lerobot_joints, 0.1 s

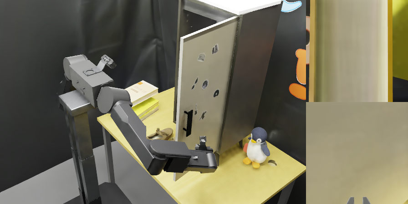R joints 29 80 -10 -73 -24 67 -53, 292 -474 361, 49 85 -20, 86 -50 0, 7. L joints -6 -31 -1 58 -52 33 36, 395 415 147, 95 -32 1, 1 -1 -100, 44. Camera -552 -1254 1394, 49 66 -56, 80 -59 0
{"right_j1.pos": 28.7, "right_j2.pos": 79.9, "right_j3.pos": -10.0, "right_j4.pos": -73.0, "right_j5.pos": -24.1, "right_j6.pos": 67.2, "right_j7.pos": -52.8, "right_grip.pos": 7, "left_j1.pos": -5.6, "left_j2.pos": -30.6, "left_j3.pos": -1.0, "left_j4.pos": 58.1, "left_j5.pos": -52.3, "left_j6.pos": 33.3, "left_j7.pos": 36.3, "left_grip.pos": 44}

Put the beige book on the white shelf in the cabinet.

{"right_j1.pos": 28.7, "right_j2.pos": 79.9, "right_j3.pos": -10.0, "right_j4.pos": -73.0, "right_j5.pos": -24.1, "right_j6.pos": 67.2, "right_j7.pos": -52.8, "right_grip.pos": 6, "left_j1.pos": -8.5, "left_j2.pos": -32.1, "left_j3.pos": -0.9, "left_j4.pos": 63.6, "left_j5.pos": -51.7, "left_j6.pos": 30.8, "left_j7.pos": 36.1, "left_grip.pos": 0}
